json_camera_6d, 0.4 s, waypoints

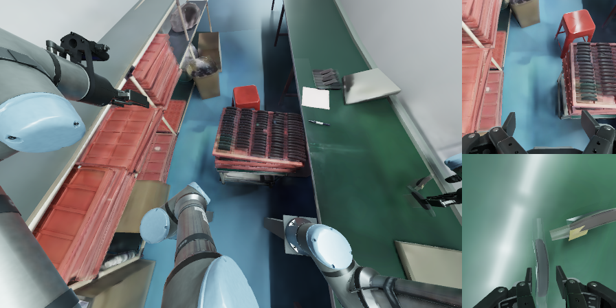R 906 212 607, 6 39 92, 96 -28 6, 35. L -323 -167 450, 7 -8 99, 100 7 -7, 88. Camera 1009, -5 -40 -92
{"right": {"position": [0.906, 0.212, 0.607], "rotation": [-0.287, -0.874, 0.394, 0.956, -0.285, 0.065], "gripper": 0.035}, "left": {"position": [-0.323, -0.167, 0.450], "rotation": [0.065, -0.994, -0.089, 0.995, 0.071, -0.067], "gripper": 0.088}}

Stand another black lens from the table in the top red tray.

{"right": {"position": [0.904, 0.216, 0.617], "rotation": [-0.280, -0.876, 0.392, 0.959, -0.276, 0.069], "gripper": 0.000}, "left": {"position": [-0.323, -0.167, 0.450], "rotation": [0.065, -0.994, -0.089, 0.995, 0.071, -0.067], "gripper": 0.088}}
